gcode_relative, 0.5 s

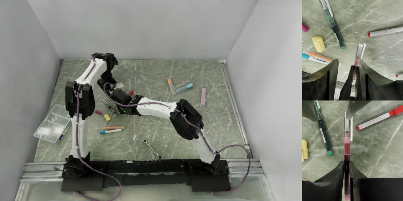R 323 132 69, 60 33 -73, 50 -87 2, 9. L 382 187 94, -7 1 -100, 58 -81 -5, 35. Camera -179 18 968, 52 -4 -85, -3 -100 3

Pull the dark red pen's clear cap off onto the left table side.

T1 G91 G1 X-13.8 Y-5.7 Z-4.0 A0.0 B0.4 C1.1 S0.0
T2 G91 G1 X-10.3 Y-7.1 Z-5.8 A-0.4 B-0.5 C-0.9 S36.0
